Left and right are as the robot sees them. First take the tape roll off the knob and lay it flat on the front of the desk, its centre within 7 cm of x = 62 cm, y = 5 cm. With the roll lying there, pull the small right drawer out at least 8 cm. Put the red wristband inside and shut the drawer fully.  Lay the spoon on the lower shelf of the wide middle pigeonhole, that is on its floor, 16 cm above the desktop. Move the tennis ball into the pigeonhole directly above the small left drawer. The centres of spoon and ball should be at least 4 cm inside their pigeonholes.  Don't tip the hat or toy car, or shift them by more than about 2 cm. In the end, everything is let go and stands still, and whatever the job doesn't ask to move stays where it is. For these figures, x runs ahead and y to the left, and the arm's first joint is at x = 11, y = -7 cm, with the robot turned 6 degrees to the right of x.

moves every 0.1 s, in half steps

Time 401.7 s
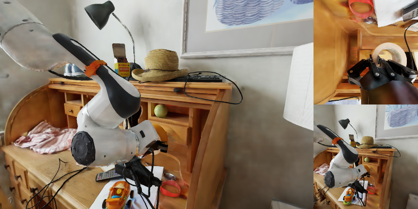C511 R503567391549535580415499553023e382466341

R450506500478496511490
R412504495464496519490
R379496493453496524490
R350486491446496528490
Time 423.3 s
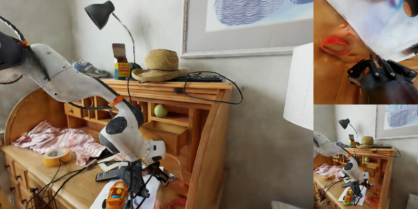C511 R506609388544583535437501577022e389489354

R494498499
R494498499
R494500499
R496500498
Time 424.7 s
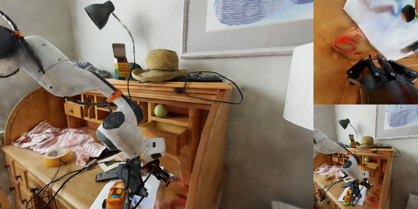C511 R506604383545583534438502578028e388484352

R512474404496506511500
R515498410496506511500
R517516423496506511500
R513534450499504511500
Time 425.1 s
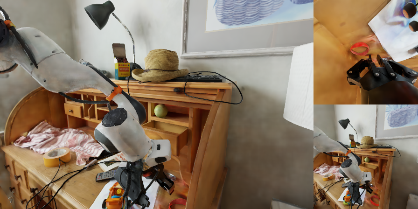C511 R508601367542586530441501580028e389481348

R510546474498502508500
R508550489
R510552499
R512542502
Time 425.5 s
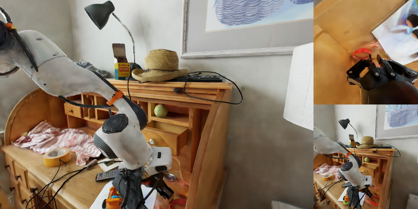C511 R507606364540587529441500581028e390482347

R518528505
R524518506
R526512507
R524512506
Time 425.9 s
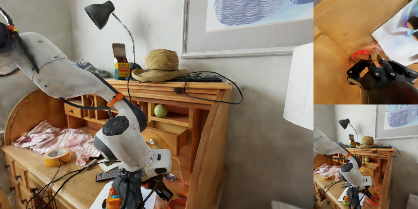C511 R506607364540587528441500581028e390483348

R522514505
R521514503
R515512501
R509508500
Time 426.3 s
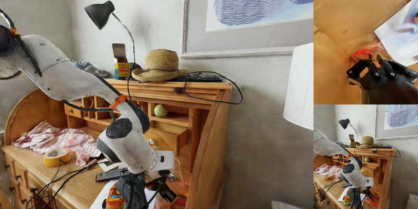C511 R509609365540587529441500581028e392485347

R502504501
hold
R499496502
R497494501
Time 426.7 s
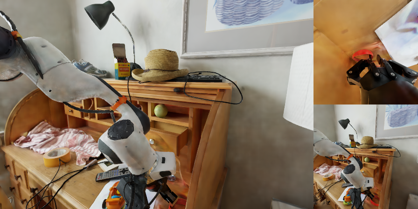C511 R510610365540587529441500581028e393486347

R498496499
R496496498
R496496498
R496496498
R496496498
R496496498
R496496498500500500472
R496496498500500500472
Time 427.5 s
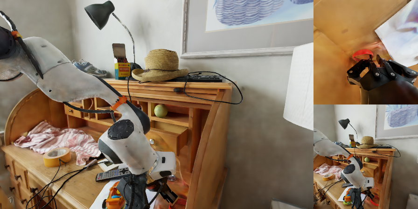C511 R510609365540587529441500581025e393486347

R496496500500500500475
R496496500500500500486
R496498500
R494498499
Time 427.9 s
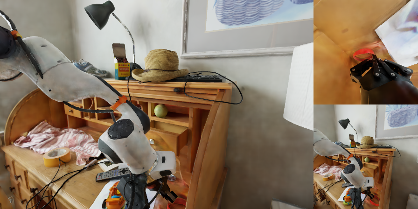C511 R510609365540587529441500581002e393486347

R494500499
R496500500
hold
hold
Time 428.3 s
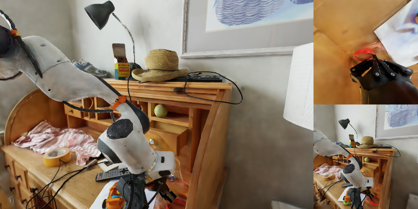C511 R509609365540587529441500581002e393486347

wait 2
R497486501
R495472502
R492458502
R487450502
R486448501
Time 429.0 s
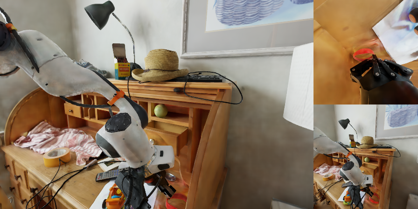C511 R509605366541587529441500580002e391483347

R484450500
R488468498
R489482496
R493496496
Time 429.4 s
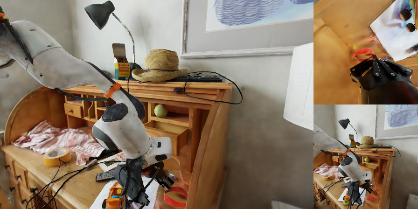C511 R507598366541586530441501580002e388478346

R496502495
R498504495
R501502498
hold
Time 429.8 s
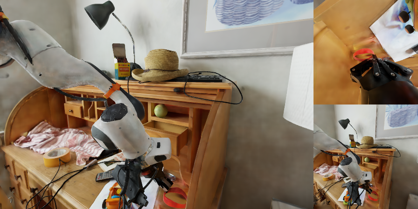C511 R507598365540587529441501581002e388477346

hold
hold
hold
hold
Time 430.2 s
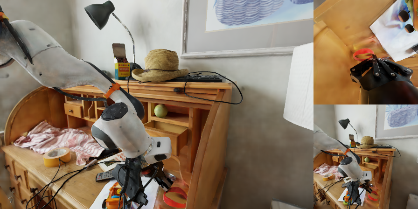C511 R507598365540587529441501581002e388477346

hold
R481480510503492499498
R463456518503484499498
R431420531505472496498
R405388539507464495498
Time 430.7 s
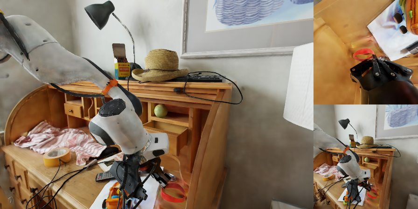C511 R503594368539587532436501577002e385472345

R384364546509458496498
R369350547509454496498
R378342545509456496498
R389340540509460496498
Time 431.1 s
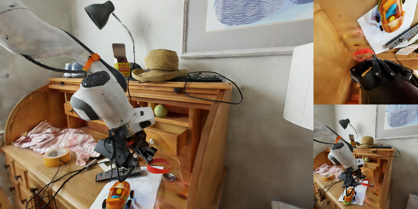C511 R490574376533585541422500562002e373457337

R426338535506470497498
R457340533506480497498
R496362545505488498498
R524386561503494499498
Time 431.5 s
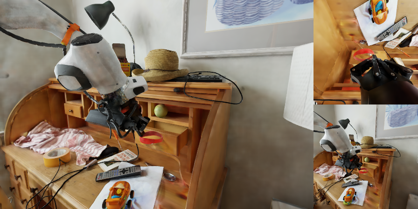C511 R484551382529583547415500553002e363447329

R553428586
R576460610
R589494621
R596518625
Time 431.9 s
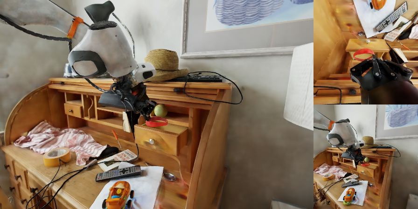C511 R490543396528583548415498553002e365450333

R587542607
R577556588
R562568561
R551572544
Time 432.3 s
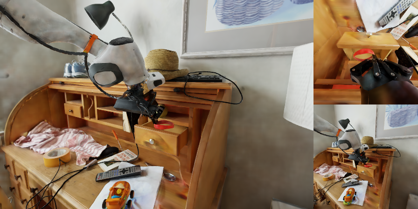C511 R496550406528585545415500552002e372458342

R547570535506500497498
R544572533506502497498
R544560533507500495498
R543550535507500492498
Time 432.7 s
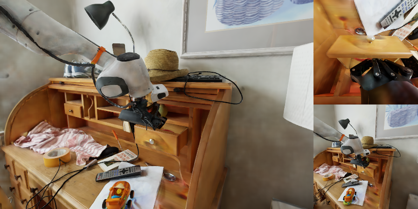C511 R499563409526586545415498553002e377465346

R538528530508500490498
R534512525508500490498
R531498519508500490498
R529492518508500490498
